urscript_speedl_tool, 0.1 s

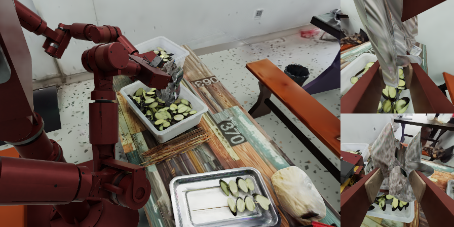R -16 485 663, 60 57 56, 68 0 -73, 38. L -35 543 684, 64 34 -69, -67 -19 -71, 17. Camera 751, 0 71 71, 100 1 0

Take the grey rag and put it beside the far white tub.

speedl(in_tool([0.067, 0.035, -0.169, 0.00, 0.00, 0.00]), a=5) # right
rq_move(122) # right
speedl(in_tool([0.000, 0.000, 0.000, 0.00, 0.00, 0.00]), a=5) # left
rq_move(255) # left
